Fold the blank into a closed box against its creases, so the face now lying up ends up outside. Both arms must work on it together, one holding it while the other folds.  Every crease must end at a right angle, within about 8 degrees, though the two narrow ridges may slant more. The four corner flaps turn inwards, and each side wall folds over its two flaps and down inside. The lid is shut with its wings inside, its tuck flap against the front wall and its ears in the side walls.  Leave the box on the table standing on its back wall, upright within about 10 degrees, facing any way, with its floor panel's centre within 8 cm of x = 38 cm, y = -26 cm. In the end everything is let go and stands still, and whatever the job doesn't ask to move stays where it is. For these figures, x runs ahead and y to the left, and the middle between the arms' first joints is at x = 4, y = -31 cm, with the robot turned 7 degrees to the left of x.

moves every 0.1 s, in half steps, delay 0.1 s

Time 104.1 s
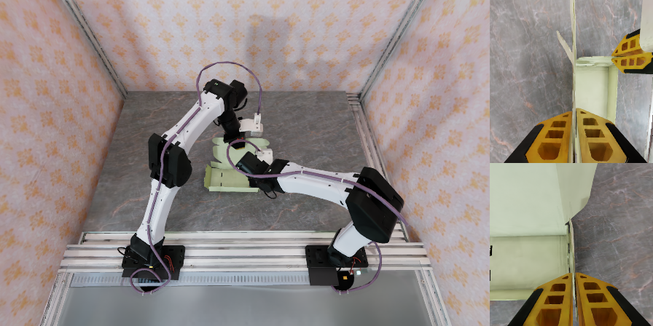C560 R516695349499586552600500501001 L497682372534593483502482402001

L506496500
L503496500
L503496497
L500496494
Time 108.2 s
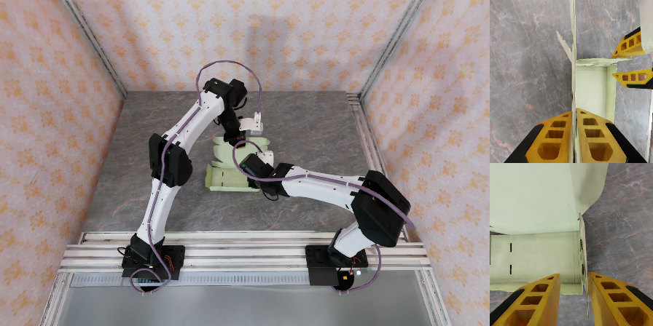C560 R512695348487584553599516500027 L498681372536592483501481402001

R453524492493500513500
R461526494493498510500
R470520495493498510500
R480500497496500510500
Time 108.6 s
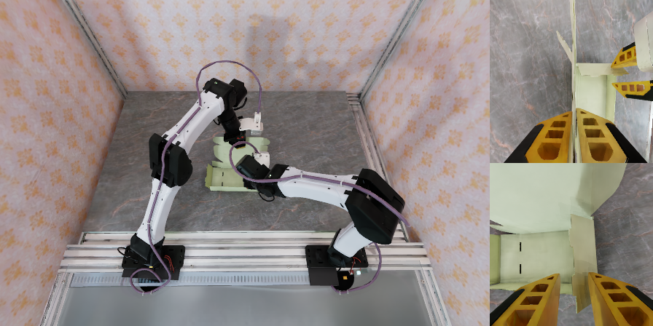C560 R508696348486584552599517500027 L498681372536592483501481402001

R486486497494498508500
R489472497494498508500
R494464494493498507500
R500476489493498504500
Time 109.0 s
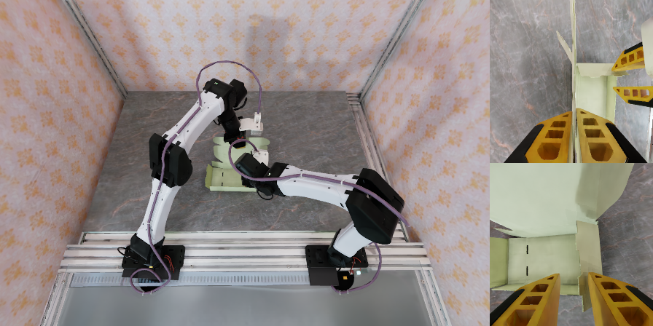C560 R506693349484583553598519500027 L498681372535592483501481402001

R502486487493498504500
R503496486491498503500
R502500487491498503500
R500500489493498504500
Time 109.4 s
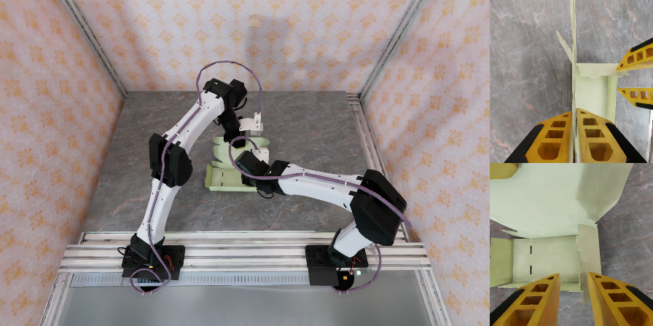C560 R507691349484583553598519500027 L498681372535592483501481402001

R499498490494498506500
R497498491494498506500
R499498493496498504500
R500502494
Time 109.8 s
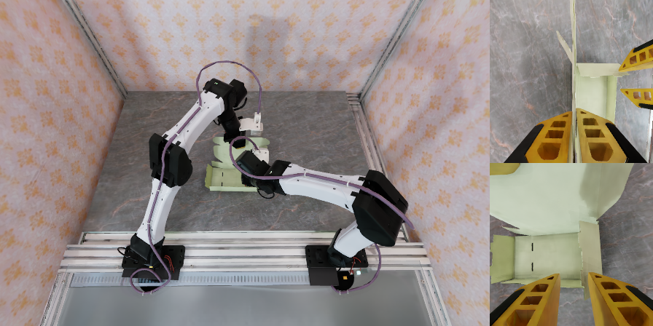C560 R506690348482584551598521501027 L498681372535592483501481402001

R501504499
R503504500
R503504500
R504502502
